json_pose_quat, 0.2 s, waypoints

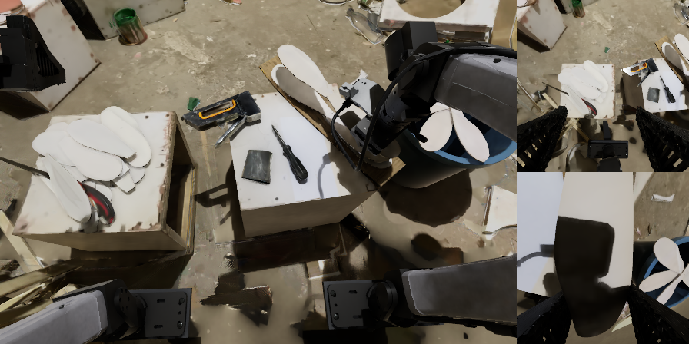R 322 -255 67, 20 -11 -97, 61 -76 21, 63. L 274 274 307, 47 -1 -88, 1 -100 1, 94. Camera 43 7 545, 39 -3 -92, -4 -100 2
{"right": {"position": [0.322, -0.255, 0.067], "rotation": [0.087, 0.936, 0.332, 0.078], "gripper": 0.063}, "left": {"position": [0.274, 0.274, 0.307], "rotation": [0.006, 0.970, 0.006, 0.245], "gripper": 0.094}}

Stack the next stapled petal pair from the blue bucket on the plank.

{"right": {"position": [0.321, -0.249, 0.051], "rotation": [0.103, 0.939, 0.318, 0.081], "gripper": 0.060}}
